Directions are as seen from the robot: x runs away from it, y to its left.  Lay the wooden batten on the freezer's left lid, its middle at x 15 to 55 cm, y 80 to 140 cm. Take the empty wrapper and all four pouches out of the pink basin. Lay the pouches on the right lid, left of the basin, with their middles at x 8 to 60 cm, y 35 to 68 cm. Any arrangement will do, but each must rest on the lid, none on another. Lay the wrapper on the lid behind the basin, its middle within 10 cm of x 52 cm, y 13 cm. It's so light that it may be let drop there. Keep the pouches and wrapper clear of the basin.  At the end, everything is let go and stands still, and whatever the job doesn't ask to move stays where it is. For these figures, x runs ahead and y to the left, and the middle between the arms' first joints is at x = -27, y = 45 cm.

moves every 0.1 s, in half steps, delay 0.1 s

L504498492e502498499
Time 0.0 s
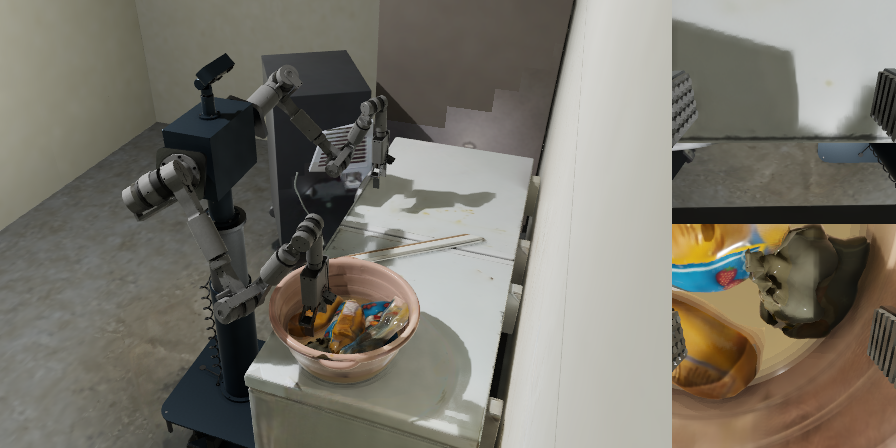C534 R485779542500600502467502406083e442754542 L541790745502600500466501406082e507768762

R499500496 L511496479501502497500e508492499
R499500496 L523492453500506494500e517486494
L529488428499508492500e526476490
L529486406497510492500e533468486
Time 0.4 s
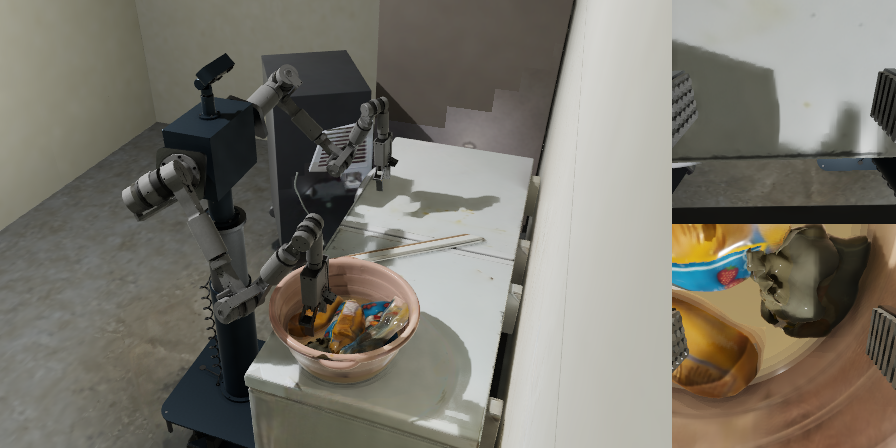C534 R485779542500600502467502406082e442754543 L545788736506600499462501407082e509766761

R500502496 L523488389498510494500e538460482
L514490377498508494500e543452478
L503498375e544446475
L489508378e543440473
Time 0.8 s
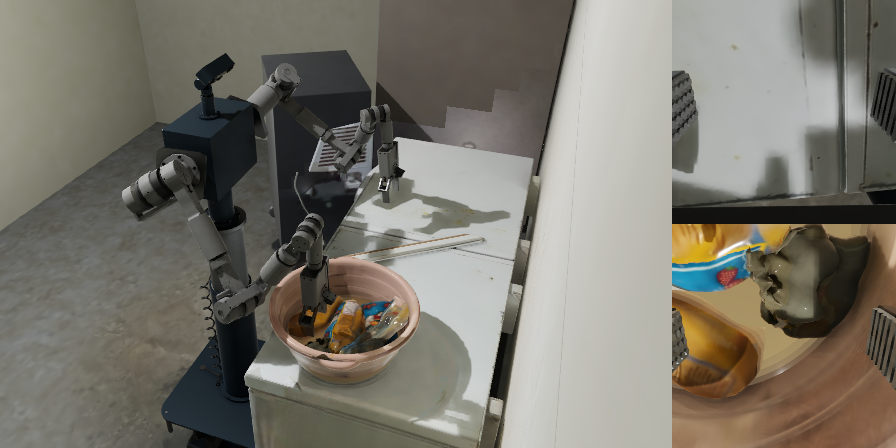C534 R485779542500600502467502406082e442754542 L549786709511599494456500410082e517757756

L480516388501496504500e543436473
L476526406503488508500e540434475
L477536425507480508500e537430474
L480540441507472508500e533430475
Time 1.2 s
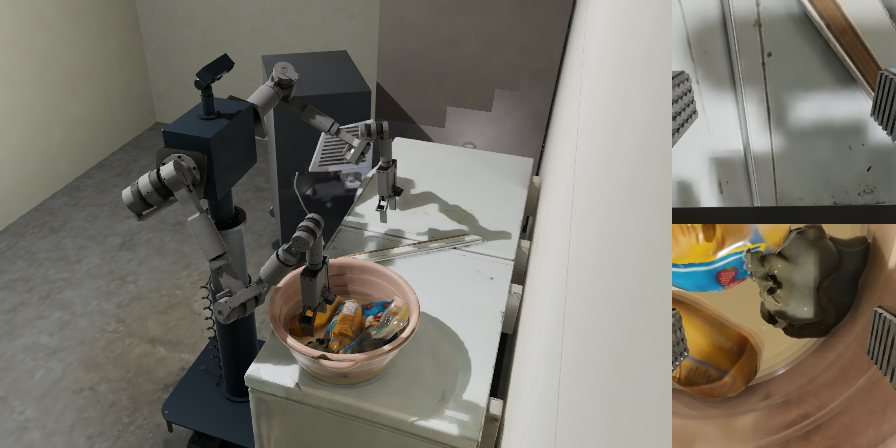C534 R485779542500600502467502406082e442754542 L542792681506600495464498407082e526741749

L490542457507468508500e528432477
L504540471507462506500e524434478
L515536482506456504500e518438480
L524530489505456502500e515442484
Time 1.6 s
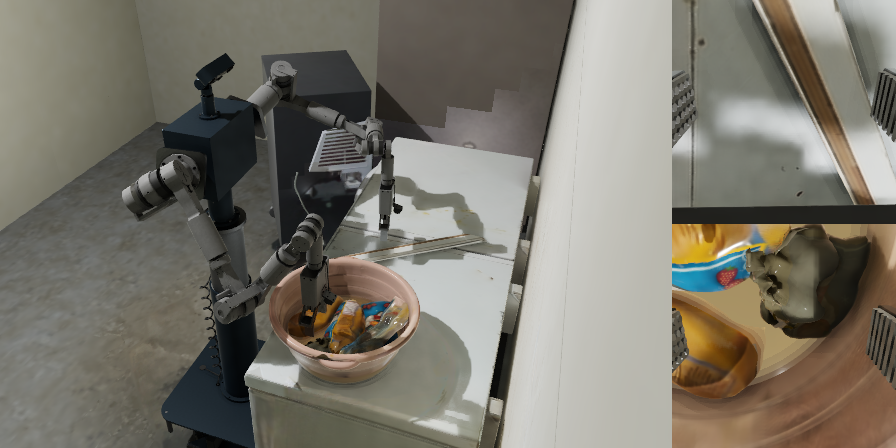C534 R485779542500600502467502406082e442754542 L541799673501600498488499401082e531729744

L530524493503458501500e512448485
L537518497502462499500e509456490
L536514499500466500500e505466492
L527510505500474500500e505476496
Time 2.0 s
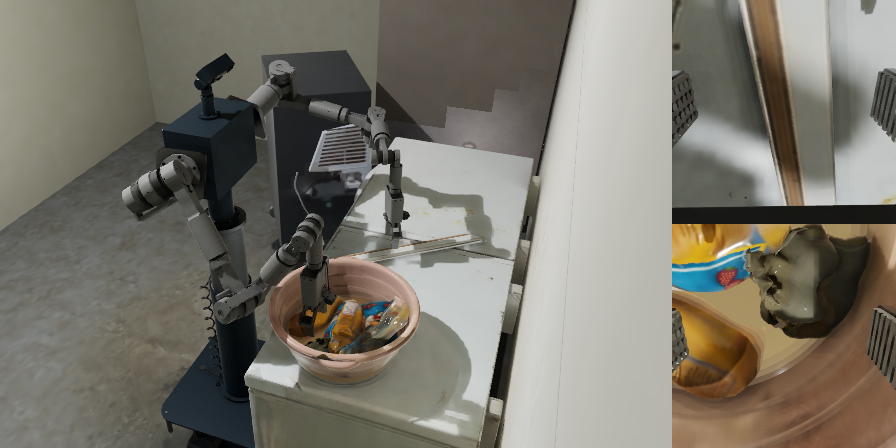C534 R485779542500600502467502406082e442754542 L547804669500600499518499402082e534719741

L517504506502486499500e504486499
L507502508503494501500e500496500
L501502508
L498502507
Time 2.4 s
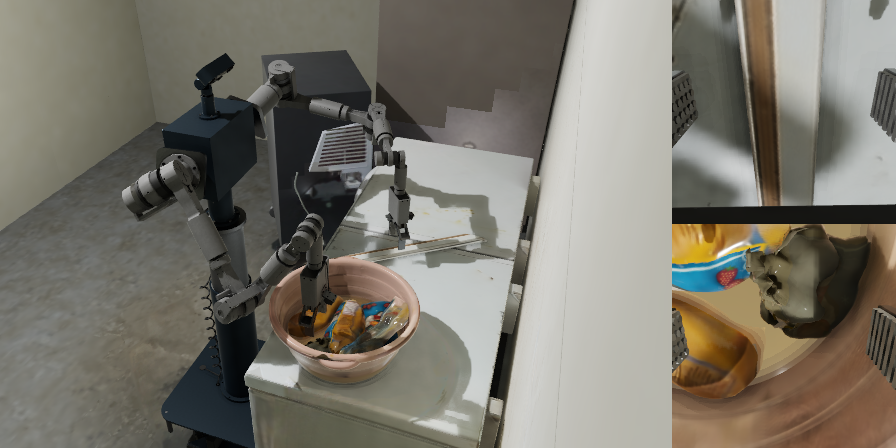C534 R485779542500600502467502406082e442754542 L550804669501600499526499404082e534715740

L499504509
L501504508
L500502504
hold
hold
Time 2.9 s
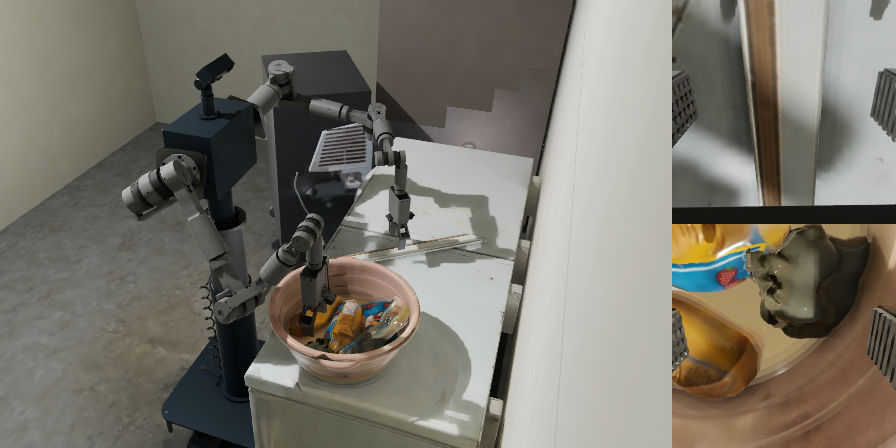C534 R485779542500600502467502406082e442754542 L551805669501600499527499404082e534716740

hold
L502502499
L502504499499502498500
L500514500
L500524500
L501526502
L500520500
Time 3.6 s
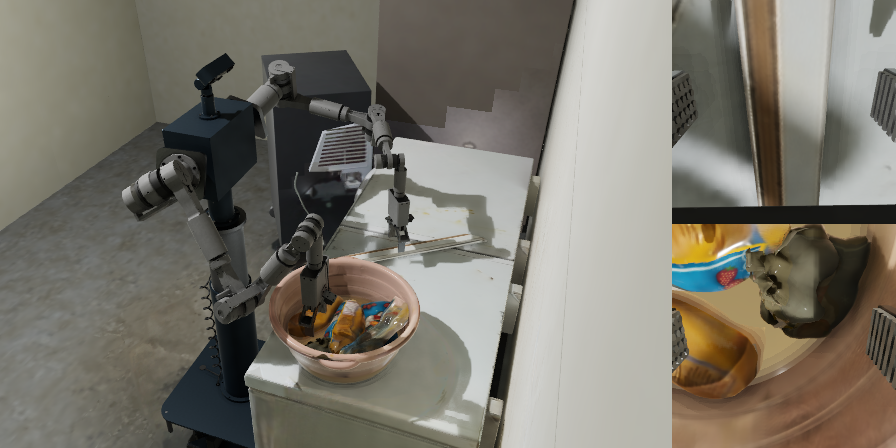C534 R485779542500600502467502406082e442754542 L550809670501600499526499404082e534717740

L500518500
L500518500
L500518500
L500516500
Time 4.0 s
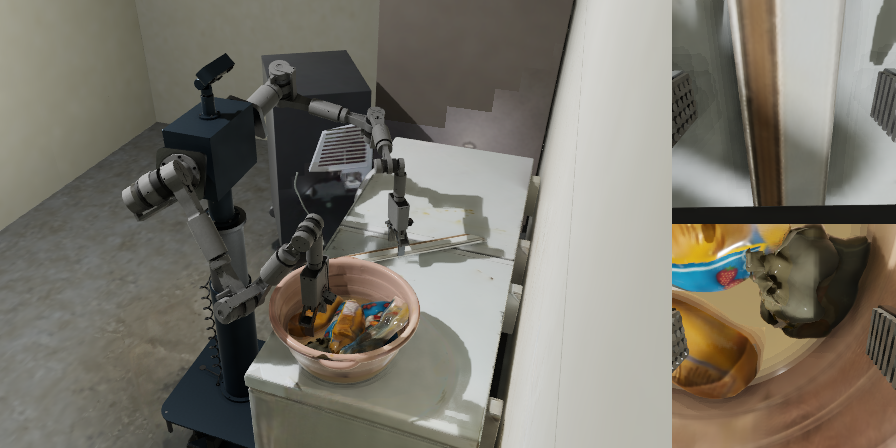C534 R485779542500600502467502406082e442754542 L550812669501600499527499404082e533719740

L500514500
L500510500
L498506501500500500460
L500502500500500500460
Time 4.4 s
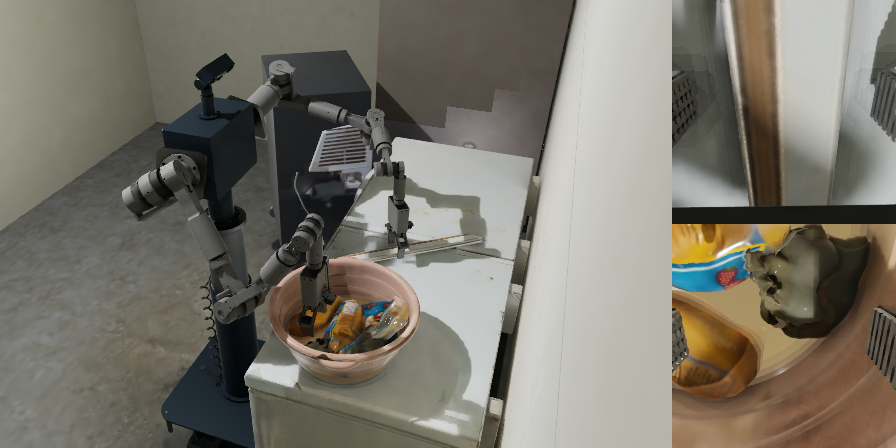C534 R485779542500600502467502406082e442754542 L551814669501600499527499404078e533721740

L500500500500500500460
L503498501500500500460
L499500498500500500460
L500496500500500500460
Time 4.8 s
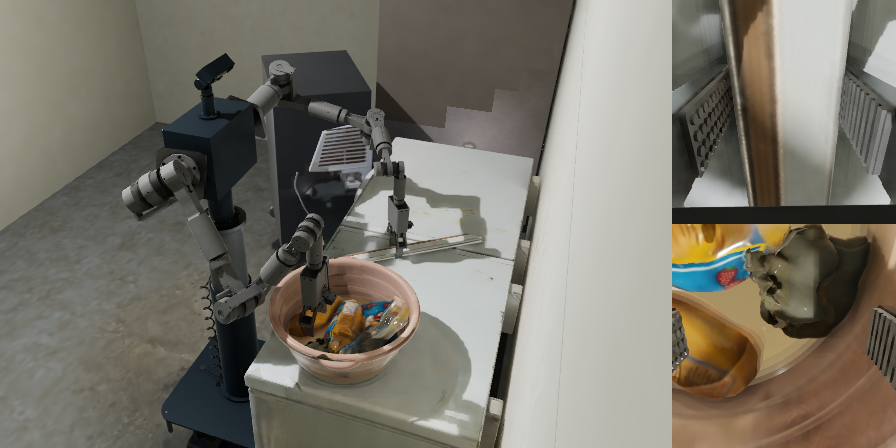C534 R485779542500600502467502406082e442754542 L550814670501600499526499403049e533720740

L500498500500500500460
L500488500
L500478500
L501472497
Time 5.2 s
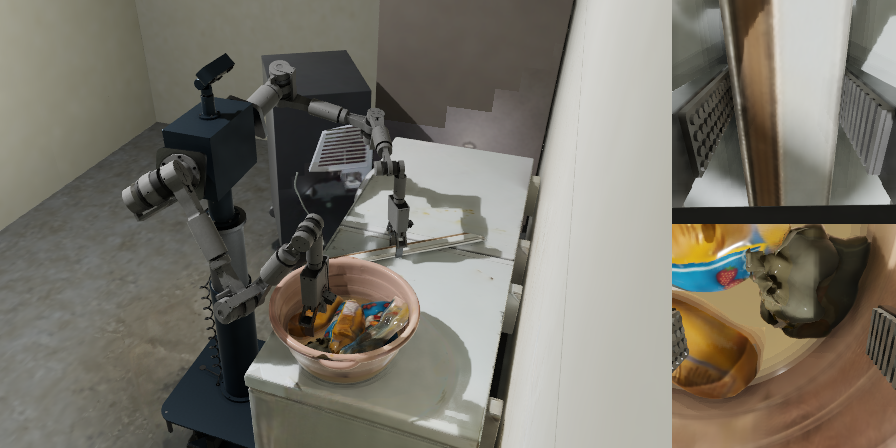C534 R485779542500600502467502406082e442754542 L551813670501600500527499404049e533720740

L501472497
L502482499
L502494499
hold
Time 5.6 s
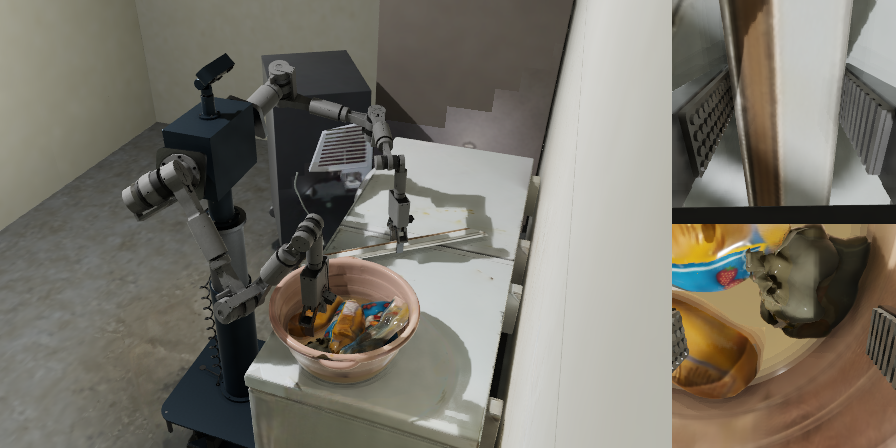C534 R485779542500600502467502406082e442754542 L551808670501600499526499404049e534717741

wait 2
L511502513e504498511
L538504552500506500490e514492544
L569506605500512500490e524482587
L588508651500512500490e524474623
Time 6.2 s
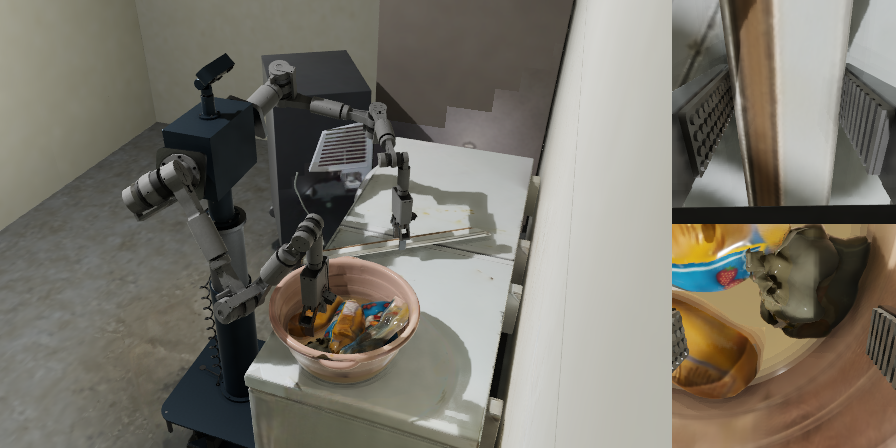C534 R485779542500600502467502406082e442754542 L558809680501600498521498402049e536715752

L590508686502512499490e515466646
L581506707502512499490e504460656
L564502709500512500490e490458651
L541500687502510499490e478460632
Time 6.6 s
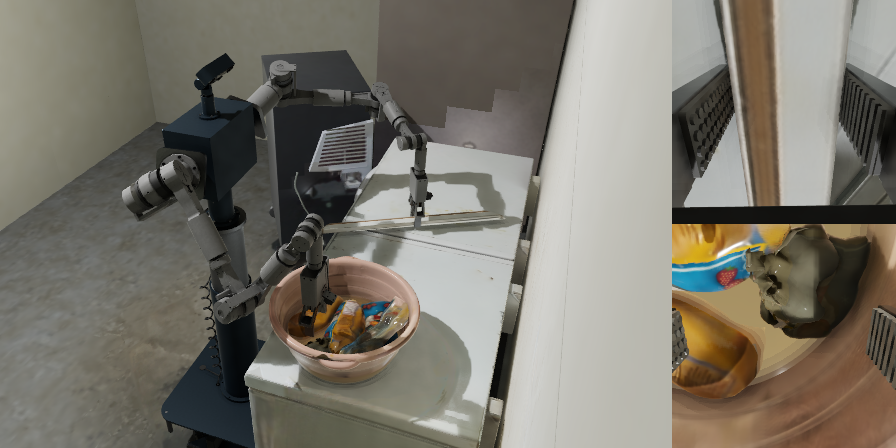C534 R485779542500600502467502406082e442754542 L575810722500600499509499400049e538708780

L524496651502506499490e477468600
L513496593e482480560
L505498537e493492522
L500500504
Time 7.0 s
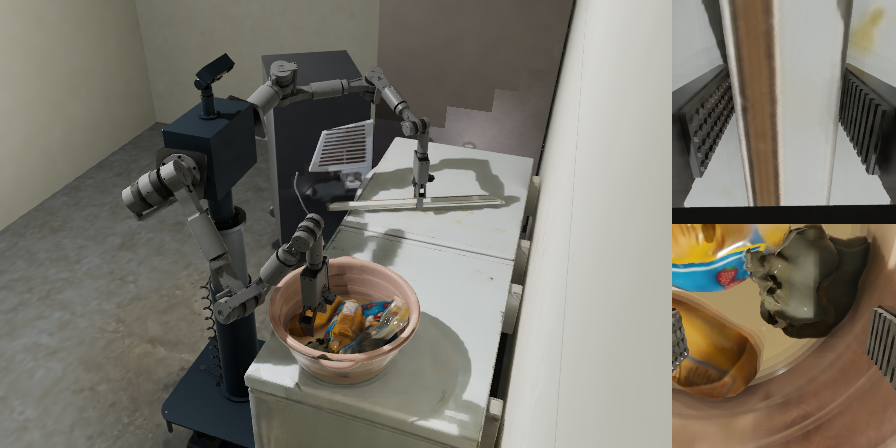C534 R485779542500600502467502406082e442754542 L578810744501600500507500400049e535703796

hold
hold
hold
L502512499
L503524501502502499490
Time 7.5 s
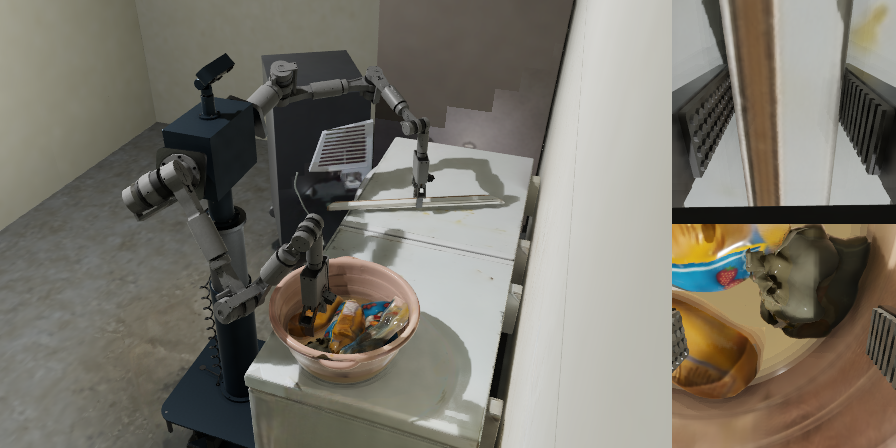C534 R485779542500600502467502406082e442754542 L578811743501600499506499400049e534703797

L498528501
L498520501
L500508500501500502532
L501500497500500500532
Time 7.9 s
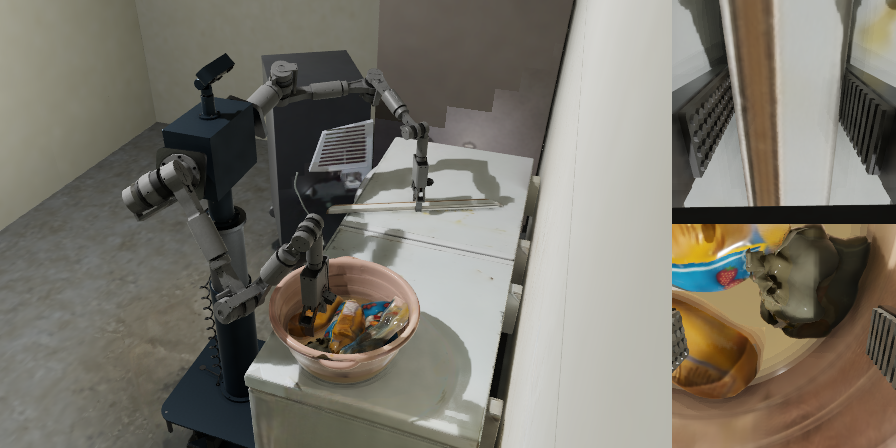C534 R485779542500600502467502406082e442754542 L578814743500600500505500400050e535705796

L501502497500500500530
L498502501500500500513
hold
hold
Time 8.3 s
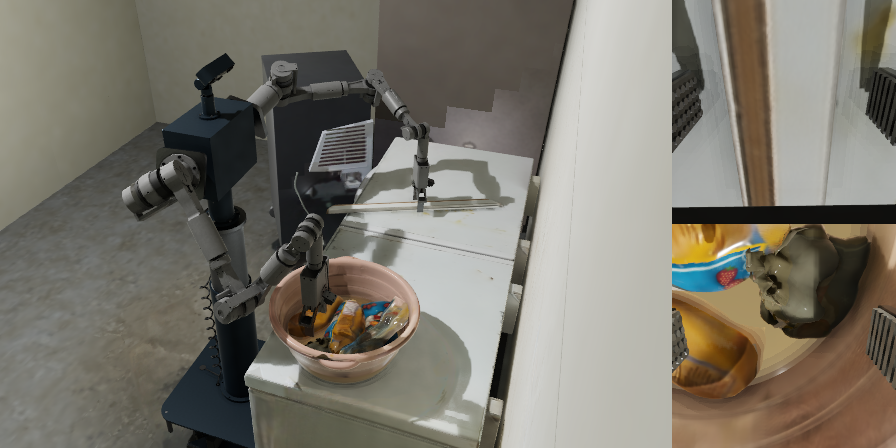C534 R485779542500600502467502406082e442754542 L578814743501600500505500400079e535705795

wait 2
L500488500
L500476500
L502472499
L502470499
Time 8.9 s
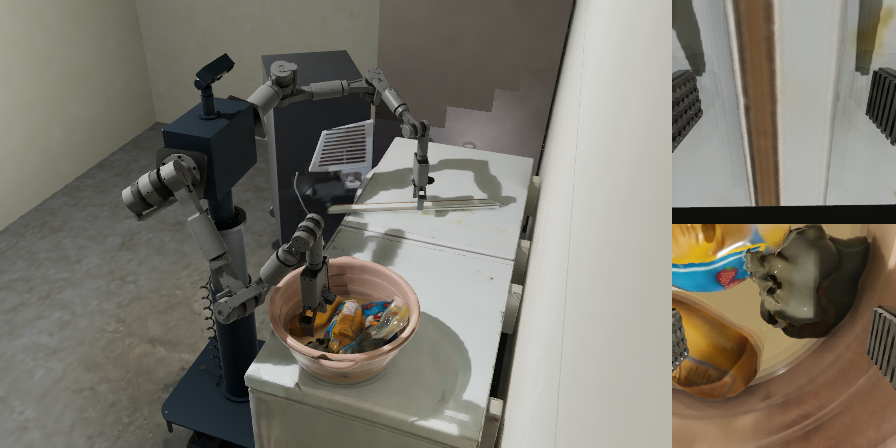C534 R485779542500600502467502406082e442754542 L578811743501600500505500400079e535703796

L502484499
L502484499
L500476500
L500472500
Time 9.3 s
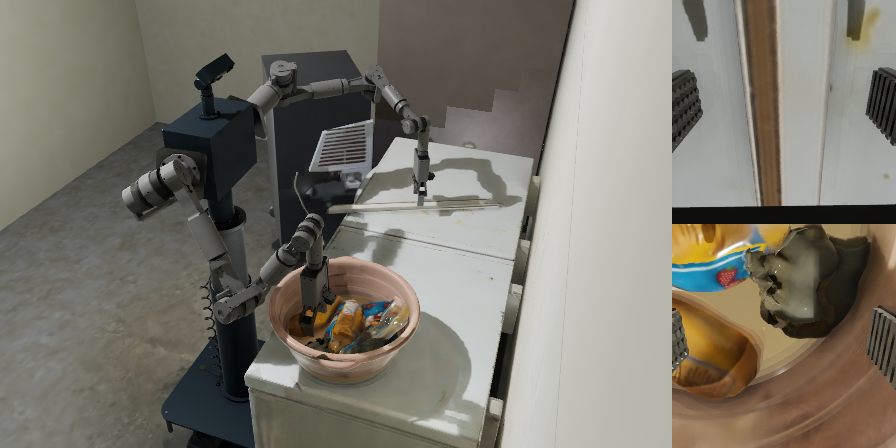C534 R485779542500600502467502406082e442754542 L578806743501600500505500400079e535701797

L500470500
L502484499
L502496499
hold
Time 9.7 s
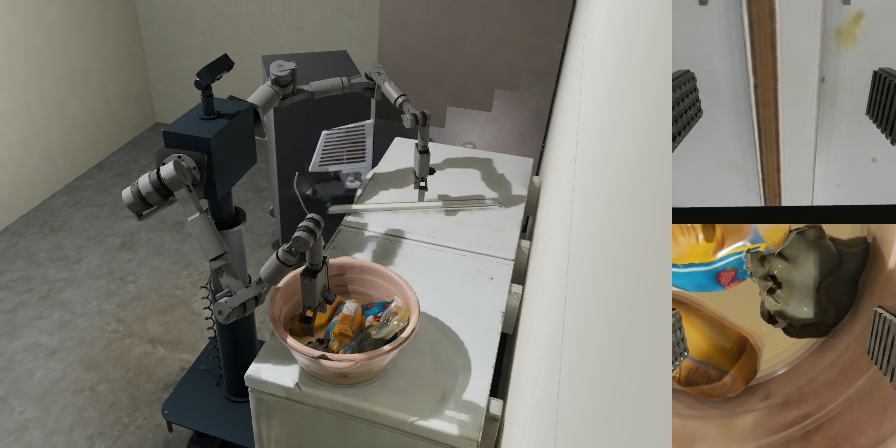C534 R485779542500600502467502406082e442754542 L578803743501600500505500400079e534699798

hold
R506498498499496498500e501498497
R520494497493486494500e500492489
R539490496488474490500e499484479
R555488499487462488500e499474468
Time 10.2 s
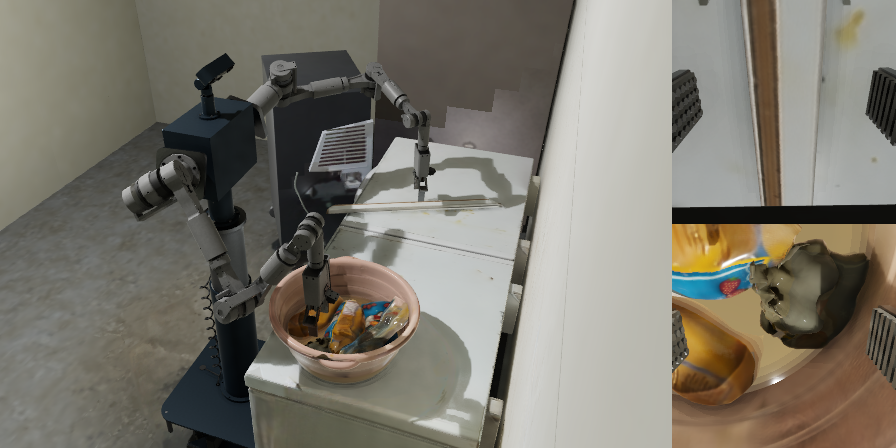C534 R488778542504600499474500403082e442753541 L578803743501600500505500400079e534699798

R564486506484450487500e497466458
R566488516484444485500e493460453
R559494532486438486500e491454448
R544504545490436491500e488448445
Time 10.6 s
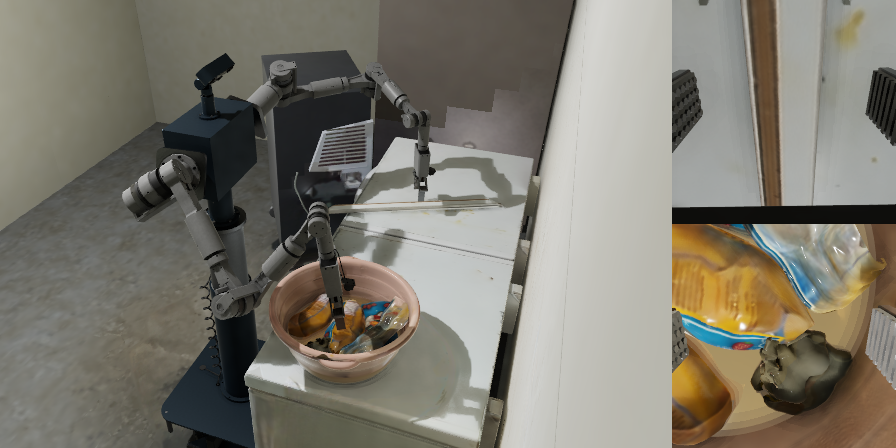C534 R504776547520598492520488403082e440744530 L578803743501600500505500400079e534699798

R525516555495438498500e487442443
R501526559499444503500e484438444
R477536560505448507500e479434444
R458542554508456510500e474434448
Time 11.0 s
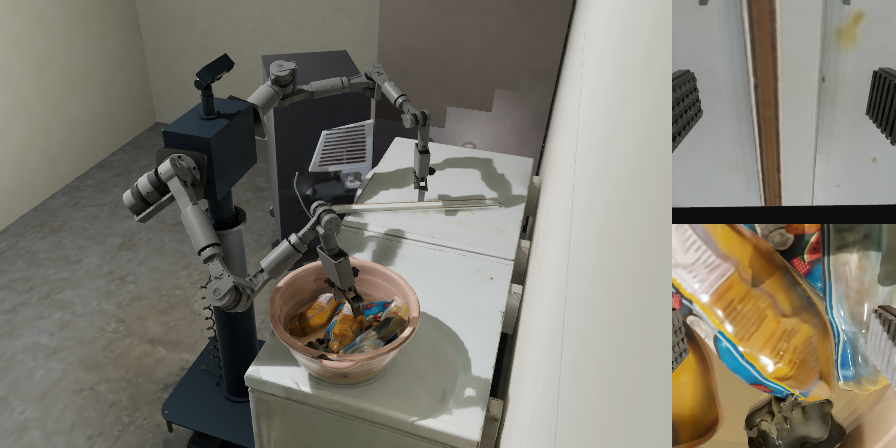C534 R506781561521598503561489421082e437732519 L578803743501600500505500400079e534699798

R443544549511464513500e474438452
R436538534514474516500e471438457
R436530524516484515500e472444464
R440526518514490514500e474452469
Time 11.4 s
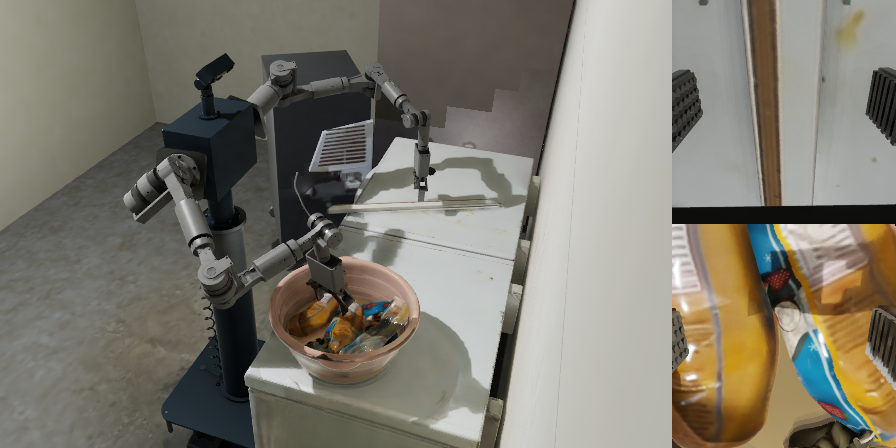C534 R494789570511598516576503435082e432720510 L578803743501600500505500400079e534699798

R452518509510494511500e478458476
R465512504509498507500e481470484
R481506501506500504500e488484490
R493502498e497494497
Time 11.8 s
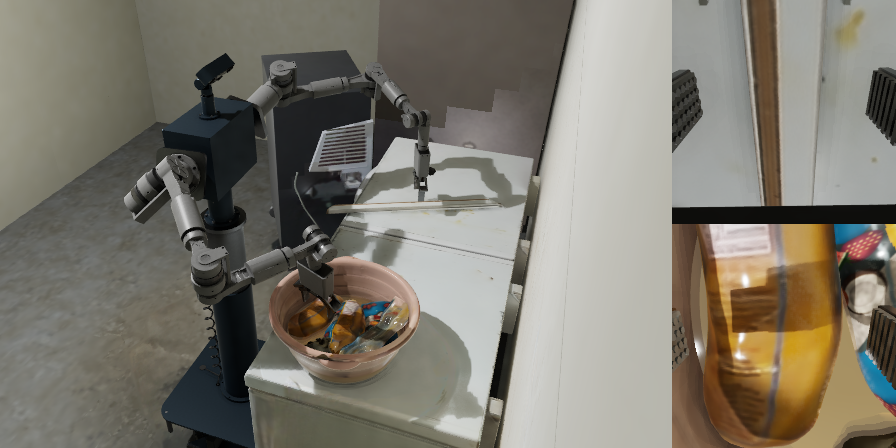C534 R485792573502597525578514439082e428713506 L578803743501600500505500400079e534699798

hold
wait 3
R500510504504502499500
R499520509506502498500
R496526508
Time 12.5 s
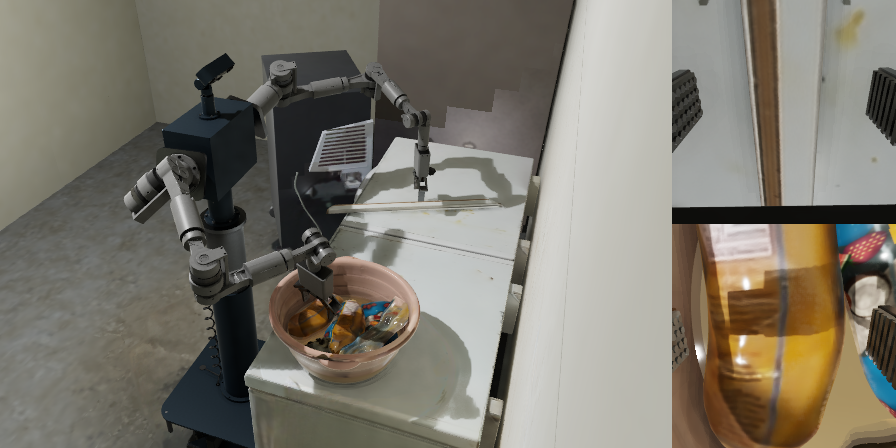C534 R485794574504596527577515438082e427713505 L578803743501600500505500400079e534699798

R498526507
R498524507
R500518506
R500516506
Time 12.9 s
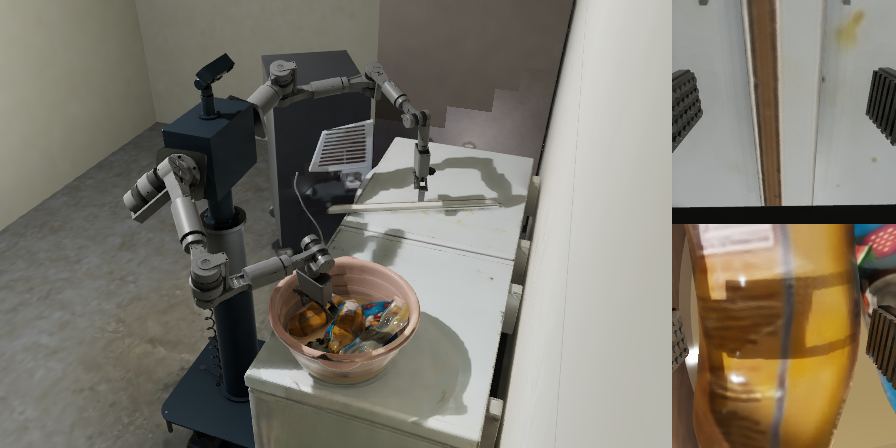C534 R485798575504596527577515438082e426716506 L578803743501600500505500400079e534699798

R500518506
R500518504
R500516504
R500514504
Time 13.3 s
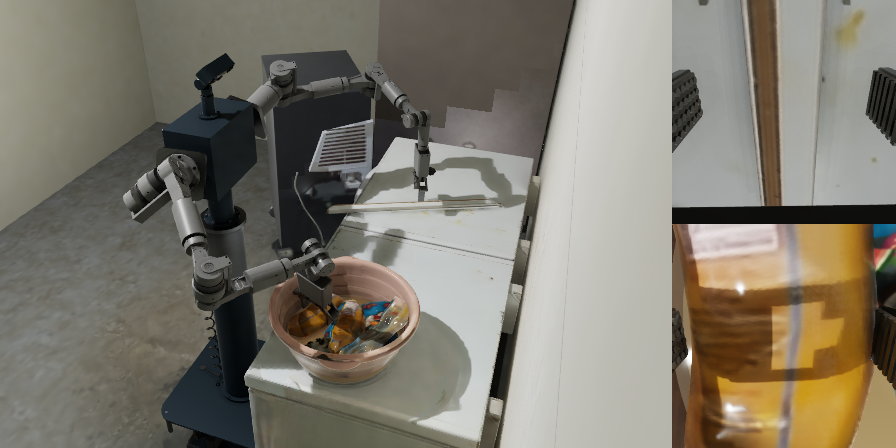C534 R485802576503596528577515438082e427718507 L578803743501600500505500400079e534699798

R501510502
R500504500500500500460
R500500500500500500460
R502500499500500500460
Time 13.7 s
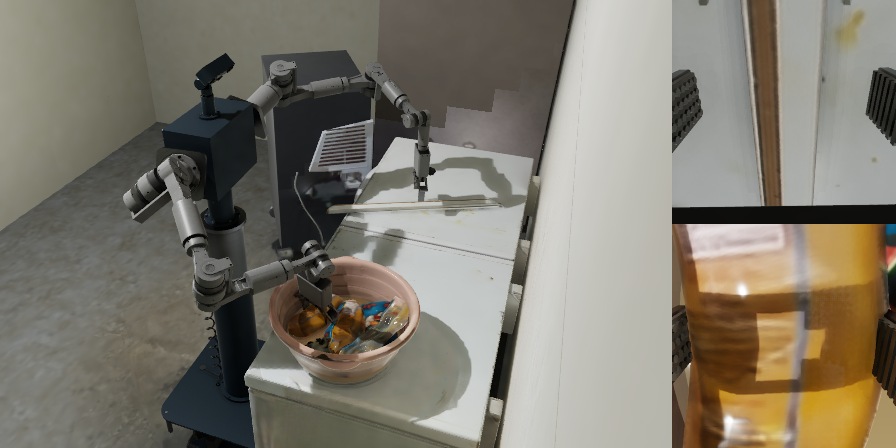C534 R485803577503596528577515438069e427719507 L578803743501600500505500400079e534699798

R502502499500500500460
R501502497500500500460
R502500499500500500460
R502488499
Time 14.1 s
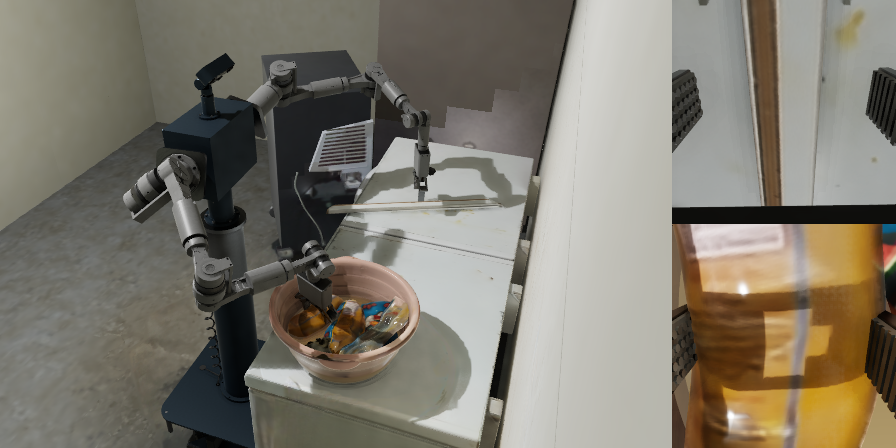C534 R485803577503596528577516438069e427719507 L578803743501600500505500400079e534699798

R502476499
R500474500
R500472500
R503484501
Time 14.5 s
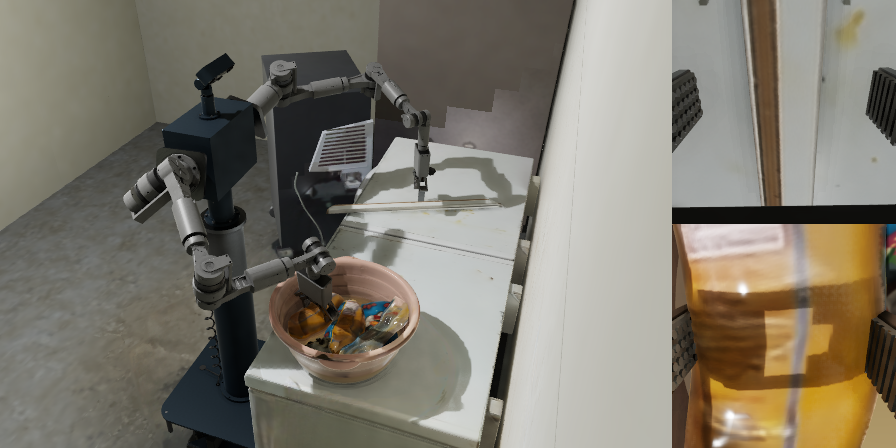C534 R484800576502596527577516438069e427717507 L578803743501600500505500400079e534699798

R503494501
hold
hold
R504448500e508472497
R501334502501498504490e519408495
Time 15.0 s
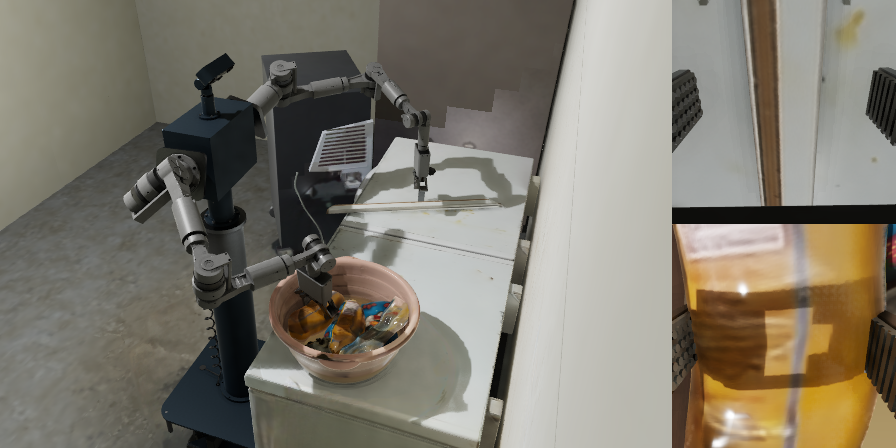C534 R484797576502596527577516438069e428714506 L578803743501600500505500400079e534699798

R485256501499494503490e520364497
R481298501497494497490e508386499
R491416499e500452500
R503484497
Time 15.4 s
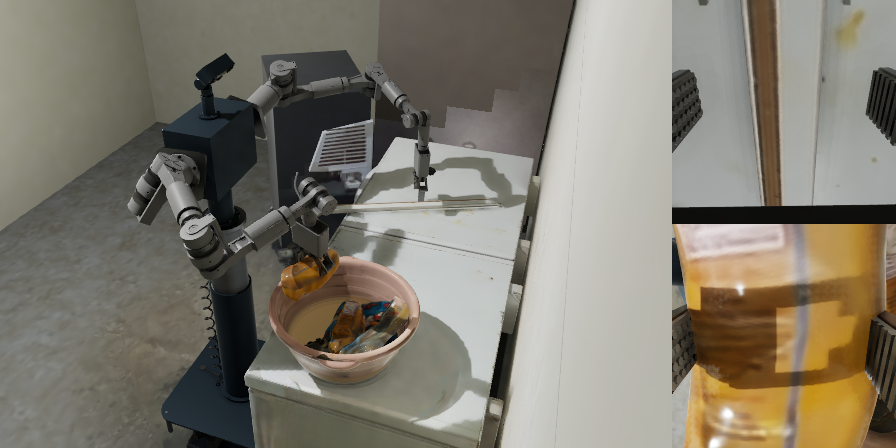C534 R480758576499596526579517441069e430694506 L578803743501600500505500400079e534699798

hold
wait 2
R510498511503502501490e508502505
R537496542506508500490e534506522
R568490581511516500490e563506545
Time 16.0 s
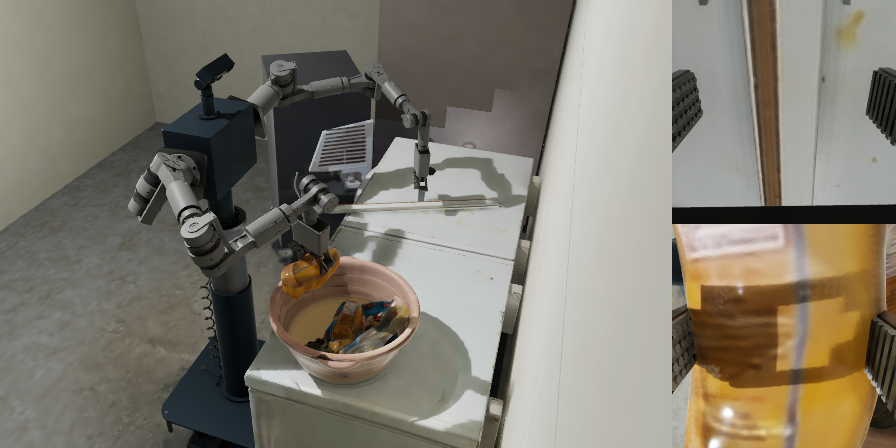C534 R483758578500596527577518439069e433693508 L578803743501600500505500400079e534699798

R590484618513520501490e588500572
R601482646511520500490e602490597
R600480666506522500490e606476619
R592480673502522499490e597464637
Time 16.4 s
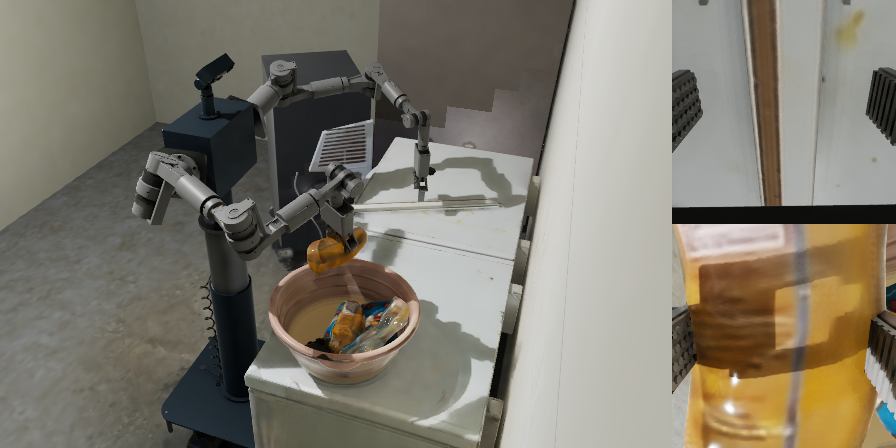C534 R505755609505594535564524427069e452691528 L578803743501600500505500400079e534699798

R579482669499520498490e581456645
R565486653496520495490e561452642
R550486629493516494490e541456628
R532490597493512494490e525464604
